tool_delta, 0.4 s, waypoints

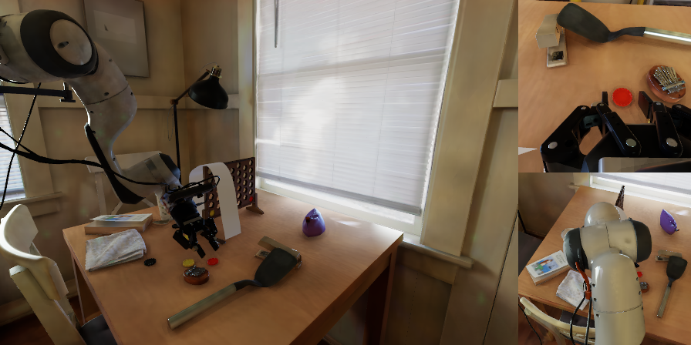R -146 397 683, 61 61 -50, -64 1 -77, 48. Camera 429, 0 23 97, 100 0 0

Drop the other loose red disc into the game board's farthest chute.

R496503525499499499499
